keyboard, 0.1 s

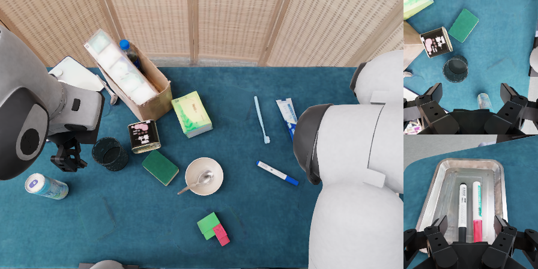R 527 769 194, -13 75 -65, -97 4 24, 70. L -257 548 189, -1 100 -2, -4 -2 -100, 85. Camera 847, 0 93 36, 100 0 0

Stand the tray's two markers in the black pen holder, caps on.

R> f3 x1
